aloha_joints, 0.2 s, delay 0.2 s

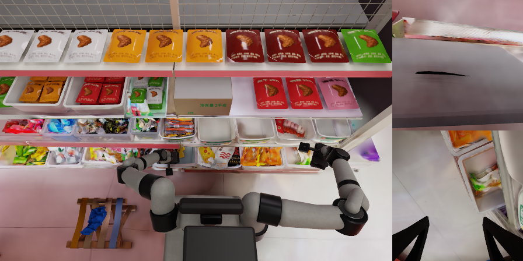R joints -76 94 -86 -90 11 5 -56, 301 -535 540, 11 -4 -99, 91 -39 12, 69. L joints -42 42 -79 -75 -80 -18 -30, 410 234 235, 28 5 -96, -10 99 3, 83. Camera -106 33 1592, 47 2 -88, 2 -100 -1
[-0.725, 0.728, -1.379, -1.300, -1.399, -0.311, -0.531, 0.92, -1.321, 1.638, -1.499, -1.565, 0.200, 0.092, -0.970, 0.76]

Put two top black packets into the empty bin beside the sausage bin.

[-0.718, 0.751, -1.368, -1.302, -1.392, -0.317, -0.473, 0.37, -1.321, 1.638, -1.499, -1.565, 0.200, 0.092, -0.970, 0.77]
